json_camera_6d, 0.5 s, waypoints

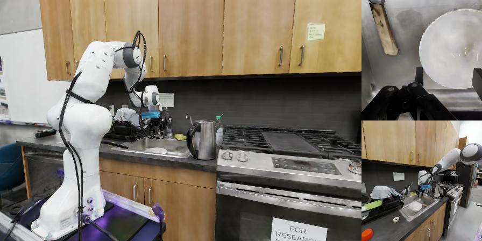R -164 98 1268, 11 96 24, -92 0 39, 59. Camera 501, 0 -99 -14
{"arm": {"position": [-0.164, 0.098, 1.268], "rotation": [-0.372, 0.266, -0.889, -0.922, 0.005, 0.387], "gripper": 0.059}}

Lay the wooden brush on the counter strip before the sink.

{"arm": {"position": [-0.041, 0.194, 1.216], "rotation": [-0.140, 0.141, -0.980, -0.990, -0.027, 0.138], "gripper": 0.060}}
